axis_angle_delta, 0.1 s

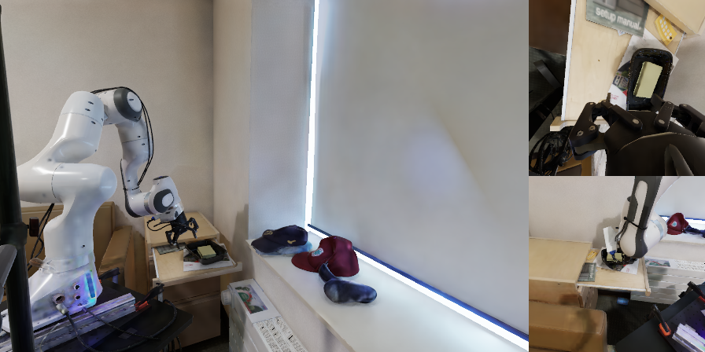R 516 51 52, 31 -13 -94, 87 -36 33, 86. Camera -380 -806 543, 88 45 -13, 45 -89 2

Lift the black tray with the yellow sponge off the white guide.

position: 0.0 0.0 0.0; rotation: 0.06 -0.86 -0.51 0.1
